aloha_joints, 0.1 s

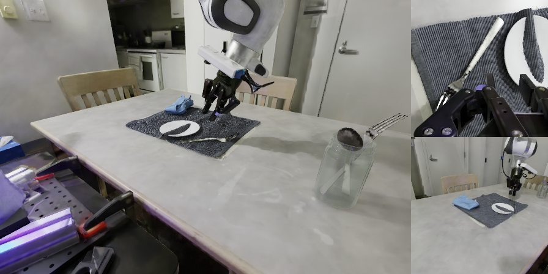R joints 15 38 -35 -107 41 110 -35, 530 -84 85, -24 39 -89, 21 92 34, 35. Camera 45 -443 299, 71 55 -44, 61 -79 -1
[0.261, 0.662, -0.610, -1.864, 0.719, 1.922, -0.605, 0.40]

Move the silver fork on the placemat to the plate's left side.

[0.398, 0.567, -0.695, -2.036, 0.700, 2.126, -0.398, 0.44]
